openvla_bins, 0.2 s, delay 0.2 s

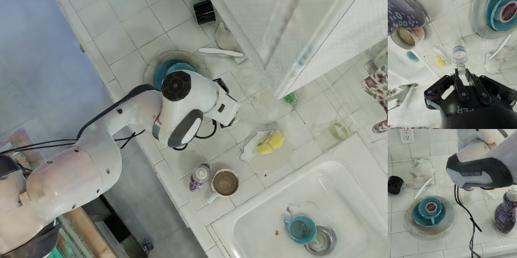R 106 -61 1292, 43 9 90, -18 -97 19, 25. Camera 1470, 0 -18 -98

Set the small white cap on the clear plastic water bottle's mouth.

128 128 128 128 128 128 0
